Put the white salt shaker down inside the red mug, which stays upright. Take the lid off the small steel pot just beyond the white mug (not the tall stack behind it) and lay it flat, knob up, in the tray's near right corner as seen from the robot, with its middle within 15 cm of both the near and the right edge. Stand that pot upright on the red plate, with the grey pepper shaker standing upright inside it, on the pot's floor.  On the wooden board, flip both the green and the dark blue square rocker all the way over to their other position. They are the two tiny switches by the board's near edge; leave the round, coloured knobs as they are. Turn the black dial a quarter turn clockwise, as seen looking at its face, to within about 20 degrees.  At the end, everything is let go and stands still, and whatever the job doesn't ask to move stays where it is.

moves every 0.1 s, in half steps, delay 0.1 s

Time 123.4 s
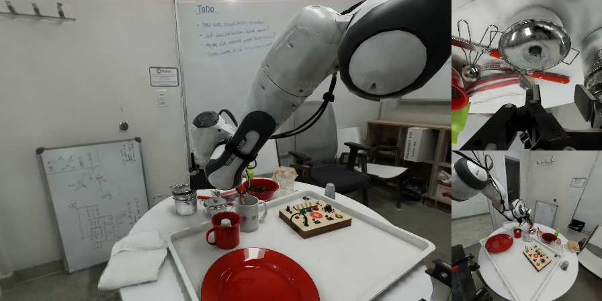C514 R482585445495581559400500491038e556482332

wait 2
R504500499
R504500499
R504500499
R504500499
R504500499
R504500499
hold
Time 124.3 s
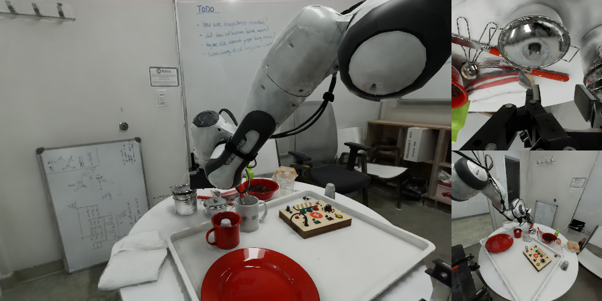C514 R482584446495581559400500491038e556482332

hold
R501500496
R501500496
R501500496
R501500496
R511518501
R521534506
R519534509
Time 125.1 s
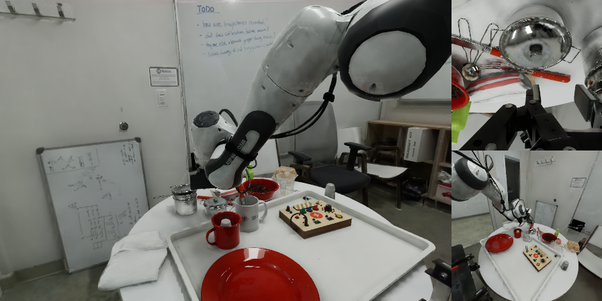C514 R483585446495581558400500492038e557483333

R519540513
R512542513
R506538513
R497536511503496503500
